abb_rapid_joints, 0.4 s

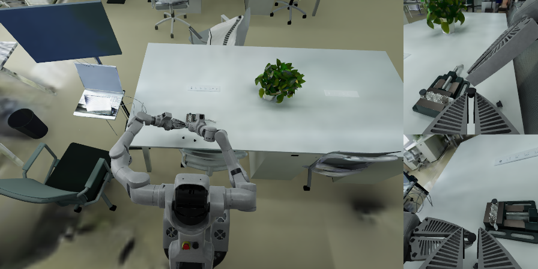R joints -30 -9 -24 -104 77 -58 -48, 612 81 159, 61 46 -65, 23 -88 -41, 25. L joints -1 48 66 -59 -41 -4 -60, 612 112 121, 22 -81 -54, -97 -25 0, 10. Camera -189 -41 1448, 48 1 -88, 4 -100 1
T_ROB_R: MoveAbsJ [-29.8,-8.5,-23.9,-104.4,76.9,-58.3,-47.8], vmax, fine, tool0;
T_ROB_R: g_MoveTo 24.7;
T_ROB_L: MoveAbsJ [-0.5,48.0,65.8,-58.9,-41.5,-3.8,-60.5], vmax, fine, tool0;
T_ROB_L: g_MoveTo 9.9;

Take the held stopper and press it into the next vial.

T_ROB_R: MoveAbsJ [-29.5,-8.6,-24.7,-102.1,75.6,-56.9,-45.3], vmax, fine, tool0;
T_ROB_R: g_MoveTo 24.5;
T_ROB_L: g_MoveTo 6.1;
